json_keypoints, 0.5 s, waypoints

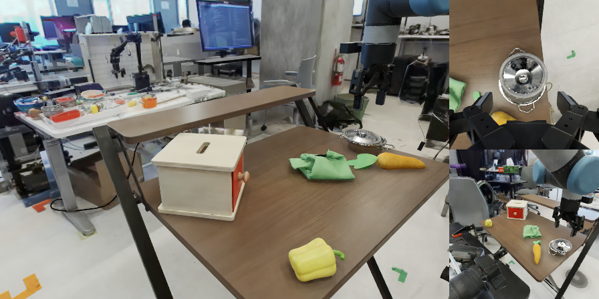R 638 -220 123, 0 -1 -100, -22 -97 1, 85. Camera 354 556 322, 69 -61 -39, -68 -73 -4
{"arm": {"points": [637.9, -218.9, 243.1, 649.9, -168.8, 122.7, 626.5, -271.1, 123.5]}}

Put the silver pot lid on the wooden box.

{"arm": {"points": [644.3, -224.2, 233.3, 654.6, -173.3, 113.1, 633.1, -276.0, 113.5]}}
